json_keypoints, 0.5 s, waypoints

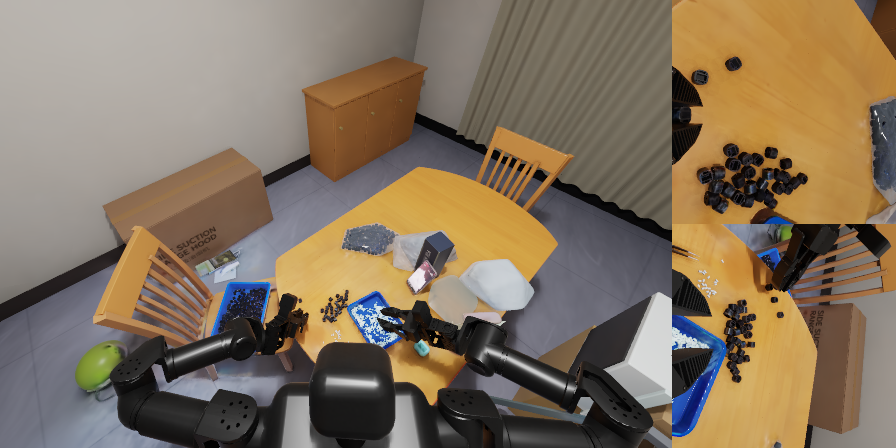R 343 -129 174, 46 76 -47, 86 -52 0, 26. L 399 162 60, 62 -32 -72, -42 -91 4, 14. Camera -62 22 1109, 67 1 -75, 0 -100 -1
{"right": {"points": [288.4, -219.6, 230.5, 323.3, -117.0, 174.0, 362.9, -140.9, 174.0]}, "left": {"points": [325.2, 200.5, 146.3, 392.2, 147.0, 60.6, 406.5, 177.9, 59.4]}}

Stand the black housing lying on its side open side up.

{"right": {"points": [288.4, -219.7, 230.7, 323.1, -117.0, 174.1, 363.0, -140.9, 174.3]}, "left": {"points": [265.1, 239.6, 75.5, 356.0, 169.3, 38.1, 370.9, 194.8, 37.7]}}
